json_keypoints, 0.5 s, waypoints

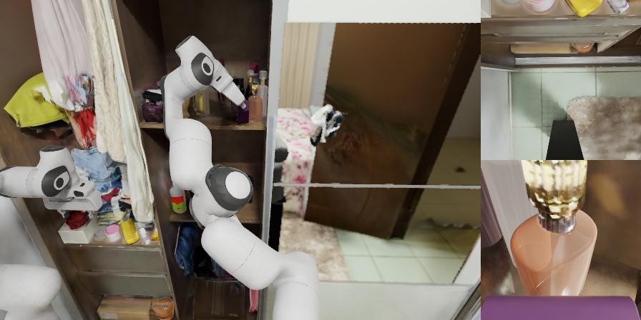R 553 -209 674, 26 -59 -76, -91 -42 1, 64. L 325 391 301, -2 0 -100, -1 -100 0, 78. Camera -440 -254 1005, 86 3 -51, 4 -100 0
{"right": {"points": [521.4, -138.1, 765.8, 591.1, -191.6, 674.0, 514.9, -226.5, 674.7]}, "left": {"points": [327.2, 390.2, 420.8, 324.5, 341.6, 300.7, 325.9, 439.5, 301.0]}}

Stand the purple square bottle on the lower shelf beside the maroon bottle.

{"right": {"points": [522.2, -138.5, 783.2, 574.0, -199.9, 691.4, 534.2, -218.1, 691.6]}}
